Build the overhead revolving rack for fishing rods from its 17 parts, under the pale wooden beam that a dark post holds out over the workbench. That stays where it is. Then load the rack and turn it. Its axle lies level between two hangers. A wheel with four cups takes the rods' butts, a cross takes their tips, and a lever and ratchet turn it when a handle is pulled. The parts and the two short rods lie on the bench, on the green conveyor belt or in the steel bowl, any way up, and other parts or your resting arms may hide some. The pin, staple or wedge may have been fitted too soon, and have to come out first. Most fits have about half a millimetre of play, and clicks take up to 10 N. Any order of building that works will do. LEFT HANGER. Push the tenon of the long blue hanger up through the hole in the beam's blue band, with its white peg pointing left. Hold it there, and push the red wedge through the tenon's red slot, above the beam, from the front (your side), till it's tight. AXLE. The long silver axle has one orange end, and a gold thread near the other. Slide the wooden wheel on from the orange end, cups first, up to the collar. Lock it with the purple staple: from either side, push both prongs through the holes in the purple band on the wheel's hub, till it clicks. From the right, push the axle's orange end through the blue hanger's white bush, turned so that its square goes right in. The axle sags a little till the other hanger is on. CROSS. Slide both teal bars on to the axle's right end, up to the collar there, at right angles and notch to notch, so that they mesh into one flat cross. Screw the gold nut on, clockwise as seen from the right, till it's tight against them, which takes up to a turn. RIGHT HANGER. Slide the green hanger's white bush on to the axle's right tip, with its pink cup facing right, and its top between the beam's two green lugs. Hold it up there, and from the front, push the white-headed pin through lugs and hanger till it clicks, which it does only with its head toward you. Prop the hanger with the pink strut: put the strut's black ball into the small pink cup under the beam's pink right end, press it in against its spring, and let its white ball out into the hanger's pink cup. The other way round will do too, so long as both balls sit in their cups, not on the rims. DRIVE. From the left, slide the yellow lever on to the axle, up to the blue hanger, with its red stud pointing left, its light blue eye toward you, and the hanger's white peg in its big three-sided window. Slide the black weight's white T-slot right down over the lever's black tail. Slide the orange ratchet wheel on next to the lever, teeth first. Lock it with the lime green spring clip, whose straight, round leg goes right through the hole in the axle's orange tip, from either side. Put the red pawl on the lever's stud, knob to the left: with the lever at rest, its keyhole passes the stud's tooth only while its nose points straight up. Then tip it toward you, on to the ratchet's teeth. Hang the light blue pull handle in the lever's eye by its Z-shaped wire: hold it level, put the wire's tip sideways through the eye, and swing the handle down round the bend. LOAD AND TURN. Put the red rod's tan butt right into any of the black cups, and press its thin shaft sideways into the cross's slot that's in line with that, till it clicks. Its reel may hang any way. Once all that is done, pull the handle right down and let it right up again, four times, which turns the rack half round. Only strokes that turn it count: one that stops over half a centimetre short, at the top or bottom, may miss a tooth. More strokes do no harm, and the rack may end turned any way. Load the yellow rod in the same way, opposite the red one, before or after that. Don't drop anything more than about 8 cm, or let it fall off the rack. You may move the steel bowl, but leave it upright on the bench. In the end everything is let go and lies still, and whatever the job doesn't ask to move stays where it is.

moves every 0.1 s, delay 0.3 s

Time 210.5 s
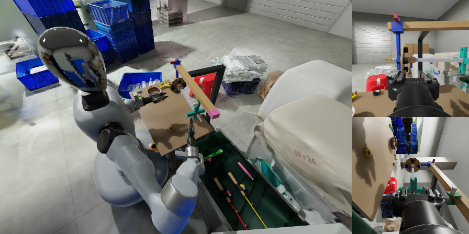C549 R524676390504498600501400498052e498608262 L484682462593498536536500407040e326674456

R501499491
R501499492
R501499493
R501500493
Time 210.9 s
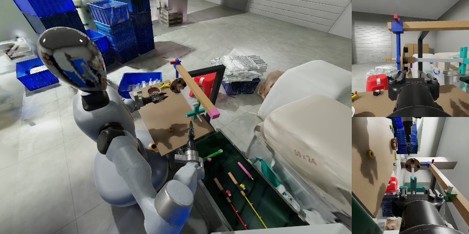C549 R523676385505498600501400498052e494608259 L484682462593498536536500407040e326674456

R501500493
R501500494
R501500497
hold
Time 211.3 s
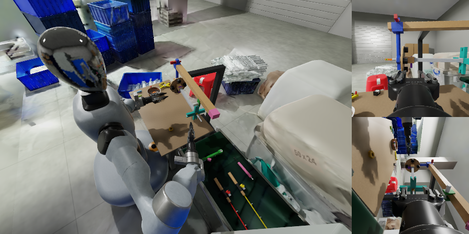C549 R523676382505498600501400498052e493607258 L484682462593498536536500407040e326674456

hold
hold
R500501500e500501500
R496505505497498498500e502498503
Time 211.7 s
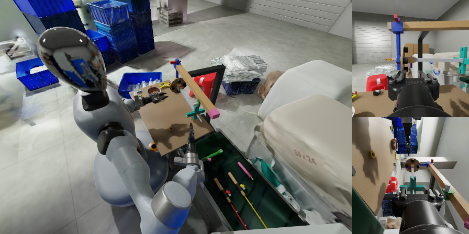C549 R523676381505498600501400498052e493607258 L484682462593498536536500407040e326674456

R492511511493496496500e505494507
R488516517489494495500e508488512
R482520522486492493500e511485516
R479524524483490491500e512482520
R477527524481489489500e514481523
R476530523480489487500e515480527
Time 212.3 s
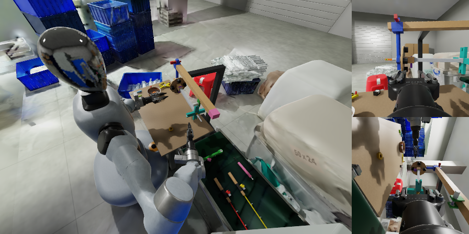C549 R520682386499510599495401510052e495604261 L484682462593498536536500407040e326674456

R474532521479488486500e516480531
R473533519479487485500e517480535
R475532517480487484500e517481538
R476531514480487483500e516483541
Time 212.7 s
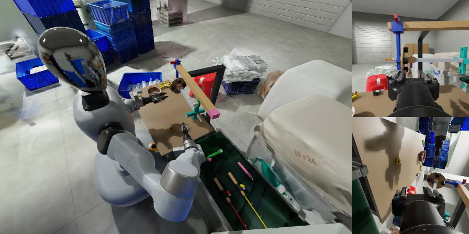C549 R512695394490539591475410536052e500596271 L484682462593498536536500407040e326674456

R477528512481487482500e514484543
R478523511483487481500e513486544
R479519510484488481500e512489544
R479515510486489482500e510491544
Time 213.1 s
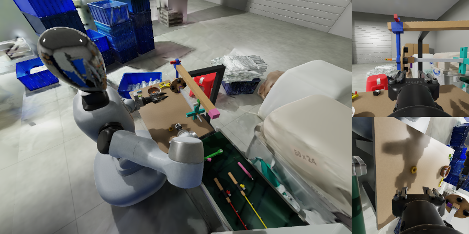C549 R505710399490568573448434554052e507589286 L484682462593498536536500407040e326674456

R479510510489489483500e508494544
R480507509491489484500e506495542
R481503509492490485500e505497540
R481500509494492486500e504499537
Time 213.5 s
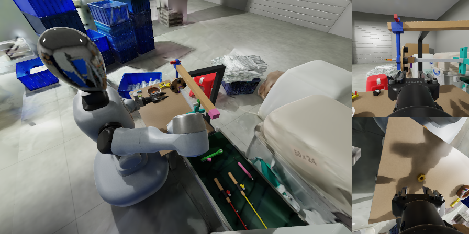C549 R500717402502584554425465557052e511585303 L484682462593498536536500407040e326674456

R481498509496493488500e503501533
R481499507497493491500e501501528
R485498506498494493500e501501523
R489498504499496495500e500501517
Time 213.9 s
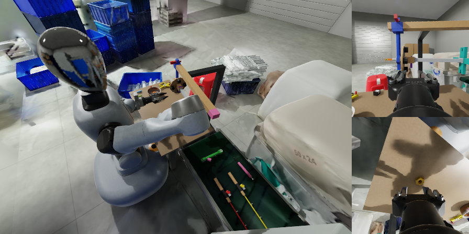C549 R495718405516587546414490550052e513583318 L484682462593498536536500407040e326674456

R492499502499498497500e500501511
R494500501e501501506
R496500500
R498501499
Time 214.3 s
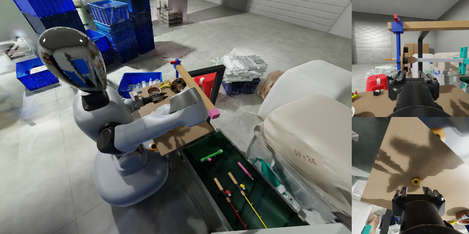C549 R491717407522587545410500544052e513583326 L484682462593498536536500407040e326674456

R498501499
R498501499
hold
hold
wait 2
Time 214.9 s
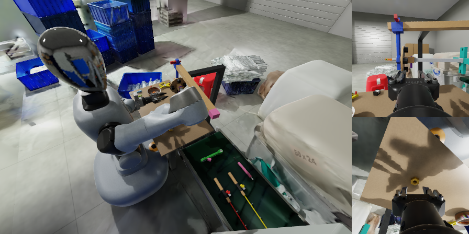C549 R490717407522587545410501544052e513584328 L484682462593498536536500407040e326674456

R500507502
R501515503
R502519504
R503520503500499500500
R503516503
R503512501e507516501
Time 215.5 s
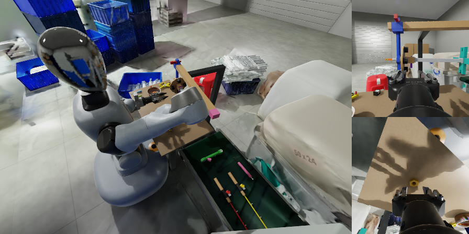C549 R489721408522587545410500544052e514586330 L484682462593498536536500407040e326674456

R502509502e507515499
R502509503
R502505503
R502501502
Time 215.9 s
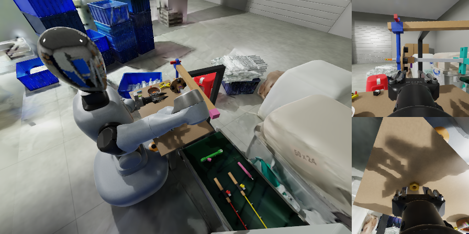C549 R490727409522587545409501542052e516591334 L484682462593498536536500407040e326674456

R502500501500500500460
R502500501500500500460
R501500501500500500460
R500500500500500500466
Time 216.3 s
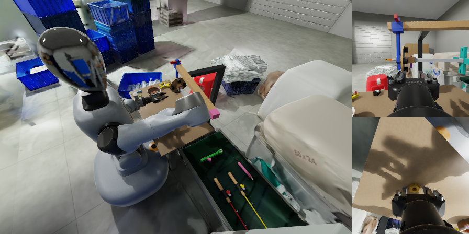C549 R490729409521587545410500543047e517594334 L484682462593498536536500407040e326674456

R500499500500500500466
R500500500500500500466
R500495500
R500490499
